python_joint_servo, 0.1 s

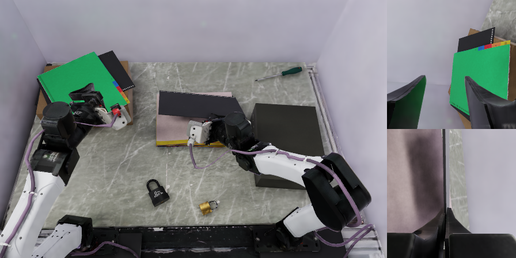R joints 35 84 37 25 -1 -67, 366 -85 152, 75 55 -37, 51 -12 85, 2. L joints -8 50 44 -5 13 68, 337 247 307, 91 -37 -18, -30 -32 -90, 51. Camera -186 5 971, 52 -3 -85, -2 -100 2
right.servo_j([0.610, 1.471, 0.651, 0.433, -0.019, -1.176])
right.gripper.move(0.002)
left.servo_j([-0.146, 0.875, 0.769, -0.088, 0.224, 1.195])
left.gripper.move(0.051)

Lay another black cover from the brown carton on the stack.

right.servo_j([0.660, 1.589, 0.555, 0.744, 0.087, -1.312])
right.gripper.move(0.000)
left.gripper.move(0.052)
